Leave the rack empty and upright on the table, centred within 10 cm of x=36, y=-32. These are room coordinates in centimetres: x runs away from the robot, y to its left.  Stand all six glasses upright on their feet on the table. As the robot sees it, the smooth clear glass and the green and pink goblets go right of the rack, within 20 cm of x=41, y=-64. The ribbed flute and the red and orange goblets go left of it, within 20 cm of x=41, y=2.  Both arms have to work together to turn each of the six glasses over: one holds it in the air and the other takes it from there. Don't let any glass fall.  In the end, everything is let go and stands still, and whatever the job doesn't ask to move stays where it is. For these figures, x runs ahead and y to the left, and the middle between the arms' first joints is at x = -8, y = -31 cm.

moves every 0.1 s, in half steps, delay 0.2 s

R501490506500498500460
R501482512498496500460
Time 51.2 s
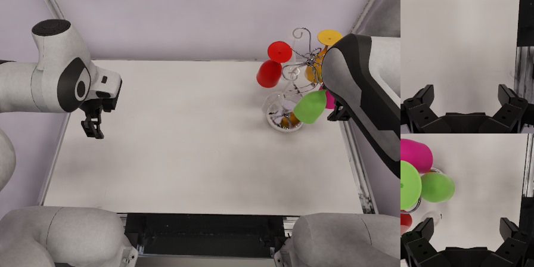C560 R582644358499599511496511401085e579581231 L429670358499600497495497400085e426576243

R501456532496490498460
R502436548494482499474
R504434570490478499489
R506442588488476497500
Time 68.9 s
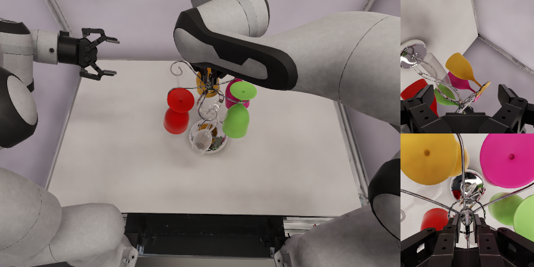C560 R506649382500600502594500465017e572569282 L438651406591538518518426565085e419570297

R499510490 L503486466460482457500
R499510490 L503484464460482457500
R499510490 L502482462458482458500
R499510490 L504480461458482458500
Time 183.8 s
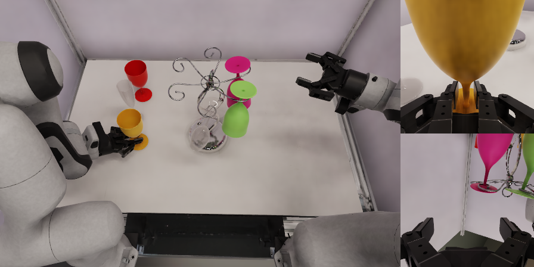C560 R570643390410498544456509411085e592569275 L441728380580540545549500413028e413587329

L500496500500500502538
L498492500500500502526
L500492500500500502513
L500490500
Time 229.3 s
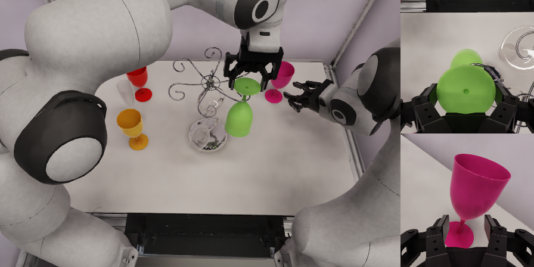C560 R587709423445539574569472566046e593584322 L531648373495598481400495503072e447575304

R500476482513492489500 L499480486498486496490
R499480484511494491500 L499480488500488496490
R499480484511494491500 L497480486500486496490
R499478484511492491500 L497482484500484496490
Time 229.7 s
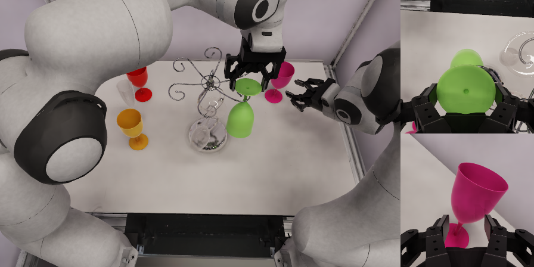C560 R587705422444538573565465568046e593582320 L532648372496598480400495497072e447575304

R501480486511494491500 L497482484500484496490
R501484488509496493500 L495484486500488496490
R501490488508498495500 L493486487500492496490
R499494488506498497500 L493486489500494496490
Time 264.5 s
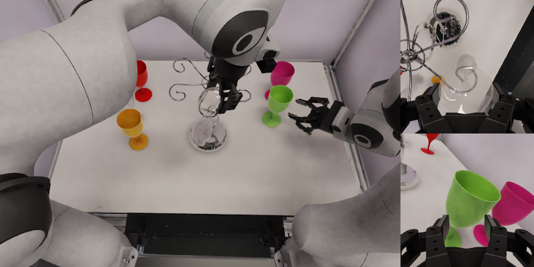C560 R583701395433536565551459576047e593575306 L509641359477597497532504405066e437569278

R500498482504494500500 L486502481501492494490
R503496486504494500500 L486502483501494494490
R503498490 L487502485501494494490
R502498496 L487502487504496496490
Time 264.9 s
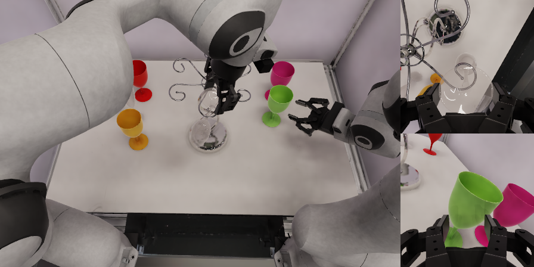C560 R583701394432536564549458576047e593575305 L508641358478597496534504406066e436569276

L491500491504496496490
L495500494
hold
L502502502
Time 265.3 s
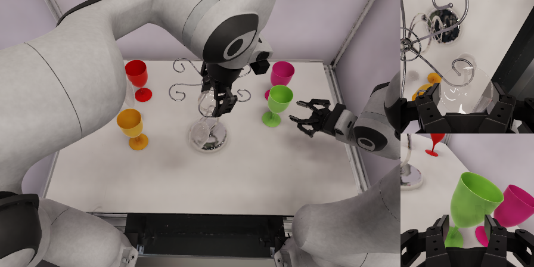C560 R584701393431535563548457576047e593575305 L506641356480598496536504407066e435569273

L504502504
L507502505
L506502503
L506502503
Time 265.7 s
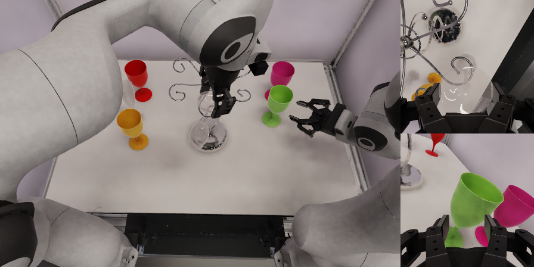C560 R584701393431535563548457576047e593575305 L505641355480598497537505407066e434569271

L506502503
L506502503
L506502503
L506500503
L506500503
L504498504
L504496504
L502496502
hold
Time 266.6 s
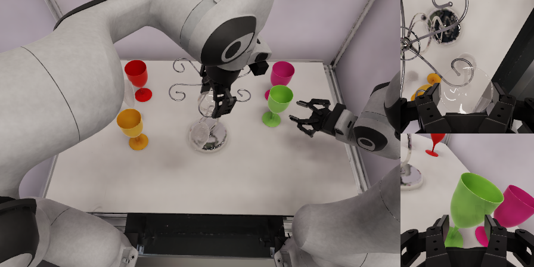C560 R584701393431535563548457576047e593575305 L506641356481598497537504407066e435569272

hold
hold
L498500496
L498500496
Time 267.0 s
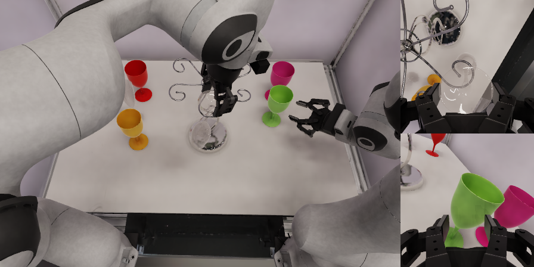C560 R583701393431535563548457576047e593575305 L506641356481598497537504407066e435569273

R500494500504500498500 L494500497
R498488500510498495500 L490500499
R496474500521492486500 L488500499
R494462499532488481500 L486500501
R490452497538486478500 L484500501
R489446493542484476500 L484500501
R489444489544484476500 L482500504
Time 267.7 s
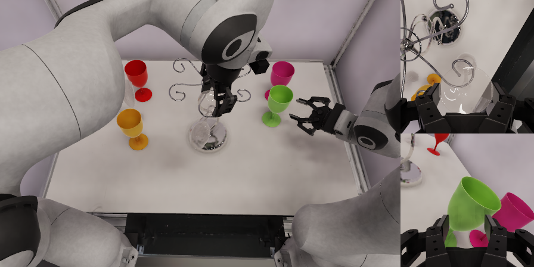C560 R583698394431534564541446573047e593574303 L506641356481598496537504407066e435569273

R489444489544484476500 L482500504
R491444487544484476500 L482500504
R495444486544484476500 L482500504
R497444488546486476500 L482500504
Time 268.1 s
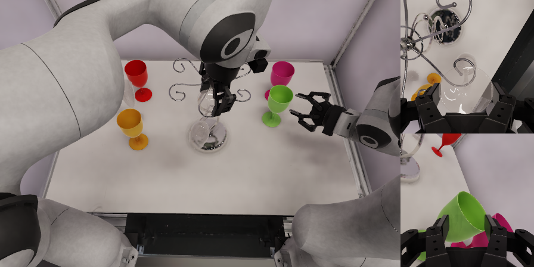C560 R581691394429529564526427562047e591572298 L505641357481598496538504408066e435569273

R499444488546486476500 L482500504
R501444486546486476500 L480500506
R501444486544486476500 L480502506
R503444486544486476500 L483502508
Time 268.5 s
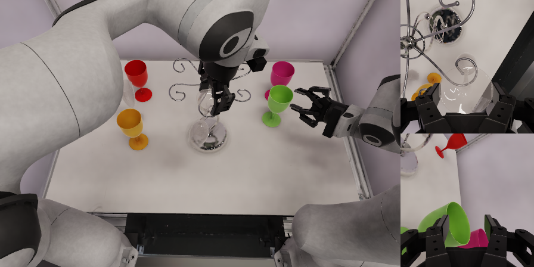C560 R579683394427524563510412546047e590571293 L505641357481598496538504408066e435569273

R501444488546486476500 L483502508500506502490
R501444488546486476500 L487498513500506502490
R501446488546486476500 L490496519500506502490
R501446486546484476500 L495494529500506502490
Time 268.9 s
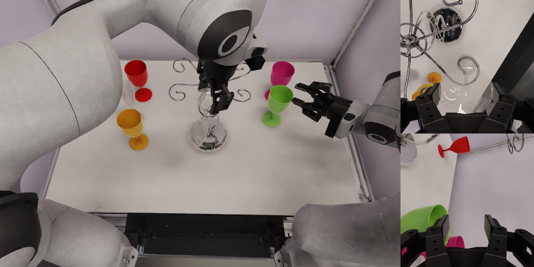C560 R577676393424521562494403525047e588570289 L504641358481598496539504408066e435569273

R503446486546484476500 L499494536500508502490
R503446488544486476500 L504496544500508502490
R505448491542488478500 L506498544500508504490
R507458493533490483500 L503498538500508504490
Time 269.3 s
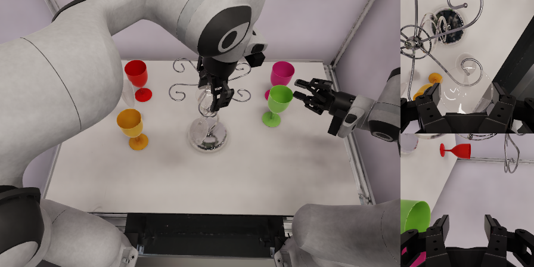C560 R575669392421517559480402502047e587569284 L505640360482598496540504408066e435569275

R507464493527492485500 L503498534500508504490
R510468495525492488500 L501498530500506504490
R510470497523492490500 L500496526500506504490
R510472499521494490500 L498496526502506504490
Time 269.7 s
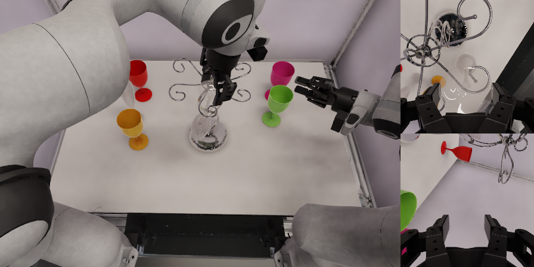C560 R574663391419516557471406485047e586568280 L506640365482598496539503408066e437569279

R512478499517496492500 L498496522502506504490
R512480499515496493500 L498498522502506504490
R510478497515494493500 L498498522502506504490
R512480499514496495500 L498498520502506504490
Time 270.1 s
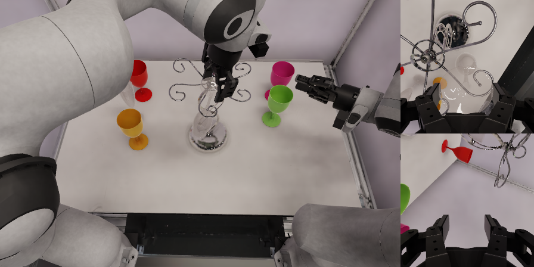C560 R574660391418515555466409475047e585568279 L507640367482598496539503408066e438569282

R512484499510498497500 L495498516502506504490
R514488499506500499500 L493498515502506504490
R514492499 L493498511502506504490
R514492499 L493496511502506504490
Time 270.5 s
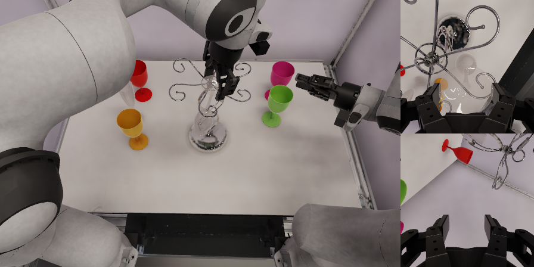C560 R573659391417515554464412470047e585568278 L508640368482598496539503408066e438569284

R514492499 L493496509502506504490
R512494499 L495498507500504504490
R508496499 L496498504
hold
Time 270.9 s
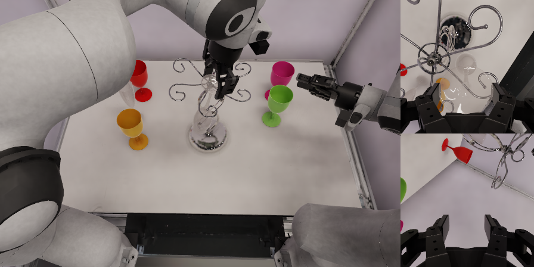C560 R574658391418515555464412469047e585568278 L508640369481598497538504408066e438569284

hold
hold
hold
hold
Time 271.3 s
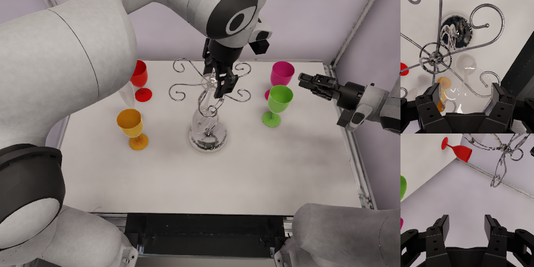C560 R575658391418514555464412469047e585568277 L507640370480598496537504407066e439569285

hold
L508500495
L515500493
L527500489
L535502487
L543502482
L546504478
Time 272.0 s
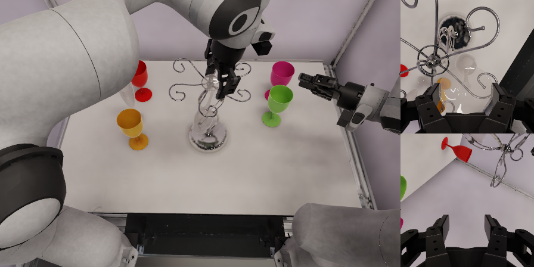C560 R575658391418514555464412469047e585568277 L509640369480598497535504406066e439569285

L548504472
L549502463
L538502450
L526502437
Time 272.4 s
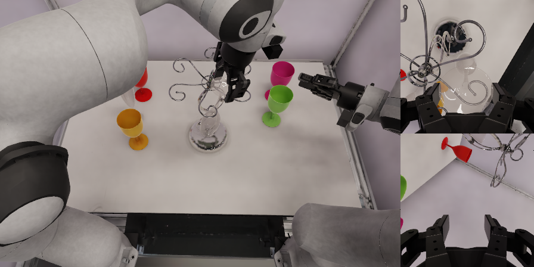C560 R575658391418514555464412469047e585568277 L515640366480598496534504406066e440570286

R498498502508498497500 L511500423502494500490
R498496500514496495500 L500500412502494498490
R496492500525494490500 L507498405501492492490
R496490502535494485500 L515498402501490488490
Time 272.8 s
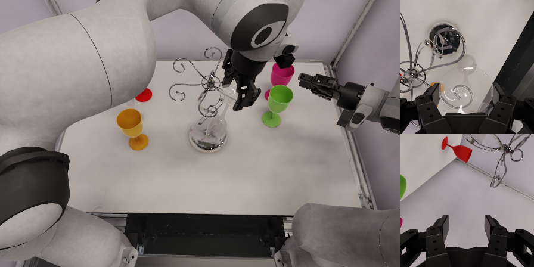C560 R575657390417514555464413467047e585568277 L520640359479598496533504406066e441570285

R498490502539494484500 L540496434502490482490
R500488502537496487500 L561498468502490476490
R502490504535496489500 L580500497501490472490
R505490506533498489500 L586502520497490470490
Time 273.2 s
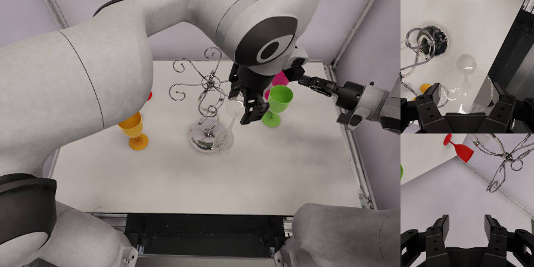C560 R574656390416511553459423451047e585568277 L524639349483598495533501406066e440569281

R505490506533498489500 L592502536495490470490
R505490508533498489500 L598502543491490471490
R505490508533498489500 L595502555489490471490
R505490510533498491500 L590502564489488471490
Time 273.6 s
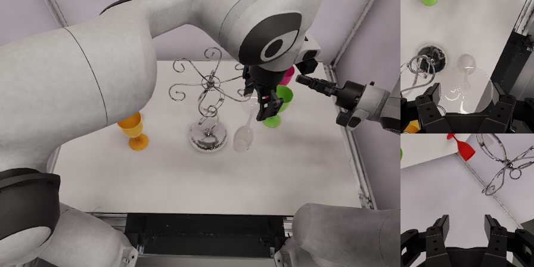C560 R573654389415508552455436437047e585568277 L534638352495600497533499406066e441569283

R507492509531498491500 L587500570489488471490
R507494509531498491500 L577496577491490471490
R507494509531498489500 L570494580491492471490
R505496512533498489500 L564492583491494471490
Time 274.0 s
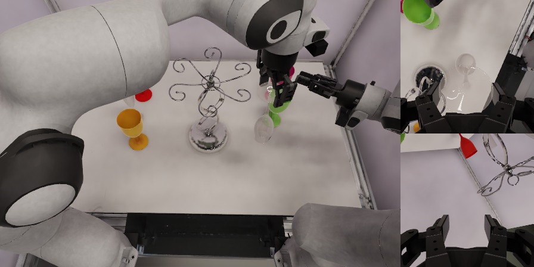C560 R572652389414505551453451426047e585568277 L545638363508600494535492407066e444571294

R505496512533496489500 L550490586491496471490
R505496510533496491500 L540490589491496471490
R507498511531496491500 L533490591493496470490
R507500509535496489500 L523490592493496470490
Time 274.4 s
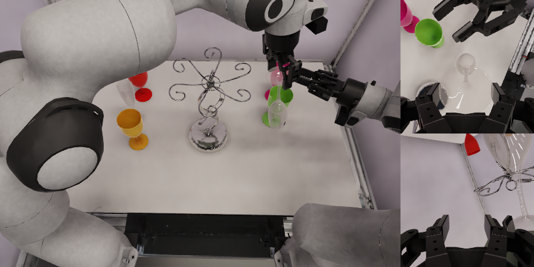C560 R571650389413503550452468418047e586568277 L552638376519598492536486408066e447575304

R505500510537496487500 L516490591493498470490
R505502510531496489500 L514492569494498474490
R497498514533494487500 L515492553496498478490
R488496517535494487500 L519492536496498482490
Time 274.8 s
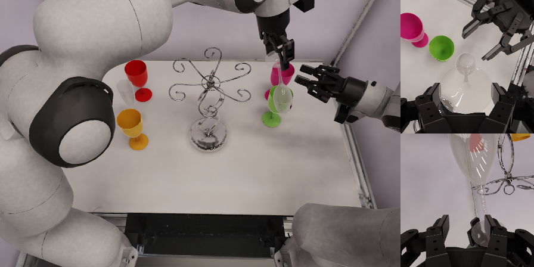C560 R571648389412500548453487413047e586568278 L552637390531595490534479408066e448578311

R470496527529494487500 L522492518497498486490
R459498532519496492500 L523492506497498490490
R461500532512498497500 L520494498499498492490
R465502535 L518494496499498492490
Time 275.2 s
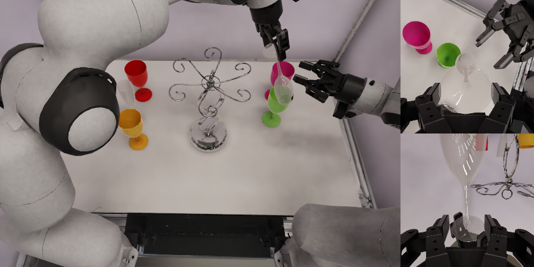C560 R569646389411499545455505411047e586568279 L552637397536593489534476409066e447580315

R471504537 L518494494499498492490
R477506536 L518494494499498492490
R481506536 L514496495
R487508531 L510500495
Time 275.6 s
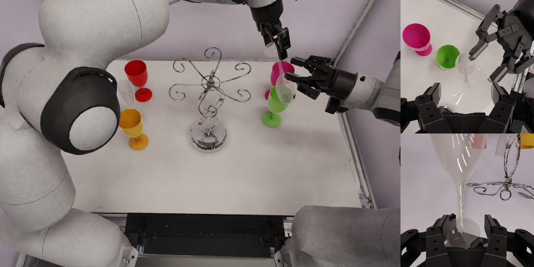C560 R563645391409498542458509410047e585568280 L553636397537592489533475409066e448580316

R489508531 L504502496
R489508531 L500504496
R487506531 L496504498
R485506532 L496504498
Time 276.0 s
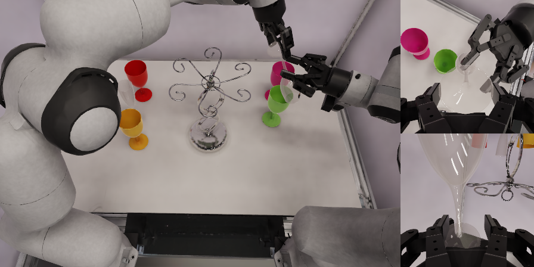C560 R560644392409498542458509410047e585568280 L555636397540591489533474409066e448580316

R489508529 L496502498
R494508527 L496500496
R498508524 L498498496
R502508524498506502500 L498496496
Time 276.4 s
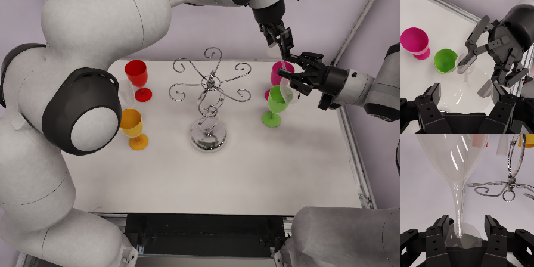C560 R558644393409498542458509410047e585568280 L555636397539591489533474409066e448580316

R502508524498506502500 L498496496
R502508524498506502500 L496496496
R500510520 L496498496
R499508514 L496498498
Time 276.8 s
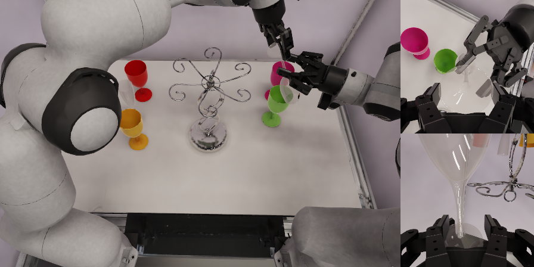C560 R558644394410498543457509410047e585568280 L555636397539591489533474409066e448580316

R499506508
R500502504
hold
hold
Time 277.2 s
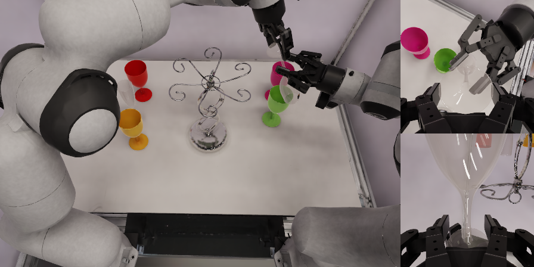C560 R558645397410498544456508411047e585568282 L554636396539591489533475409066e448580315

hold
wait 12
R500498496500500500460
R500498496500500500460
R500498496500500500460
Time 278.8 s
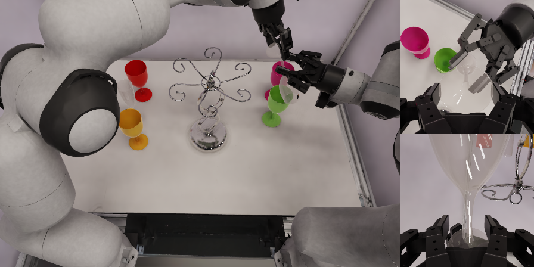C560 R558645397410498544456508411046e585569283 L554636397539591489534475409066e448580315

R500498496500500500470
R500498496500500500485
R502500498500500498492 L502502496
R502500498500500498492 L502502496
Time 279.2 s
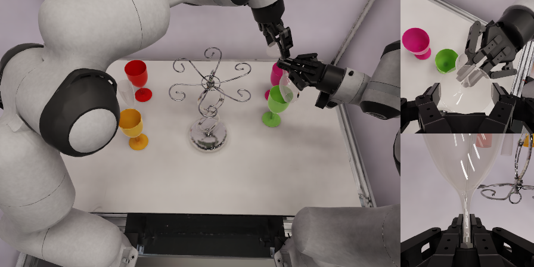C560 R558645397410497544456508411008e585569283 L554636397540591490534475409066e448580315

R502500498500500498492 L502502496
L502502496
L502502496
L502502496
L502502496
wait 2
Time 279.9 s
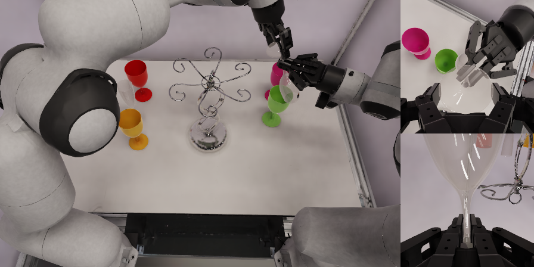C560 R558645396410498545455509411008e585568282 L554636397540591489534475409066e448580315

hold
hold
L500502498498500502519
L500502500498500502519
L500502500498500500519
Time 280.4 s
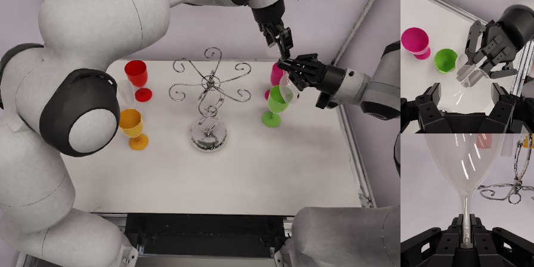C560 R558645396410498544456509411008e585568282 L554636397539591489533475409066e448580315

L502500504500500500512
L501498512
L499498514
L499498514
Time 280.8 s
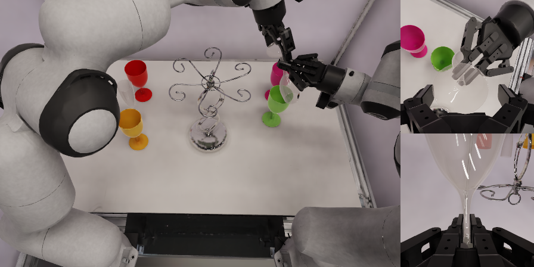C560 R558645396410498544456509411008e585568282 L554636395538591487532474409085e448580315

L499500514
L501500510
L503502508
L502502504
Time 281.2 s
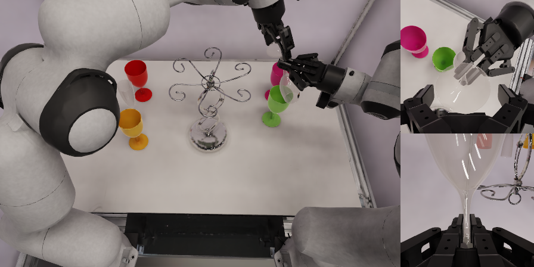C560 R558645396410498544456509411008e585568282 L554636396539591488533474409085e448580315

hold
hold
L496488500
L490476501
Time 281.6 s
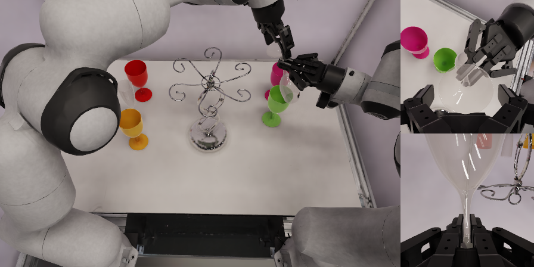C560 R558645396410498544456509411008e585568282 L554636397539591488533474409085e448580316

R508504497494500503492 L468452501502500504500
R516506495488500505492 L446434499503500508500
R533516485475502510492 L404432487503502516500
R548522476461502516492 L371434474506502524500
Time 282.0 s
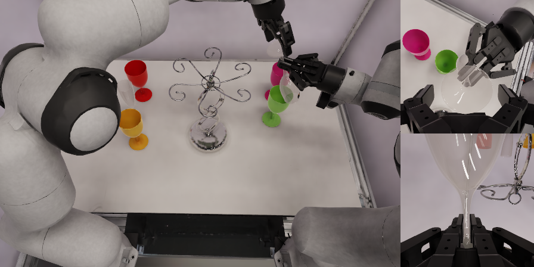C560 R558645396410499545456508411008e585568282 L554633398540591489533474409085e447580315

R544528472444506523492 L348444462509504529500
R533532471430510530492 L335452453511506531500
R515534470423512533492 L330462445511506533500
R501536472419512534492 L328470442511506533500
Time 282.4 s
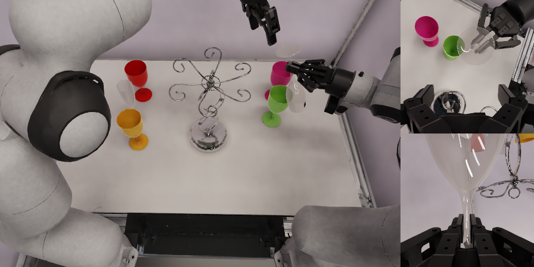C560 R565648394411502546454484413008e585568281 L539623398531594491535479409085e444577310

R495532472417512534492 L328474442511506533500
R493528470415514532492 L328476442511508533500
R493526469415514532492 L338478443509508531500
R491524469417516532492 L348480444509506529500
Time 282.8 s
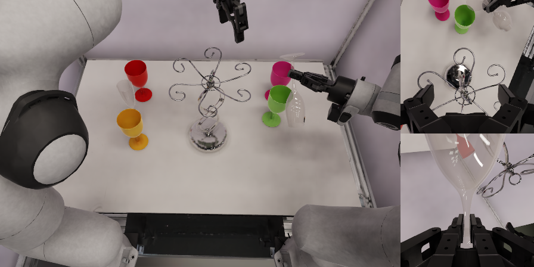C560 R567653392413506549457441431008e585568280 L517617393517598495536489407085e439572299

R489524467417516534492 L381488451506506524500
R489526465417518534492 L408494458504504518500
R491528465417520534492 L441504465501504512500
R493528463419522534492 L459510474501504508500
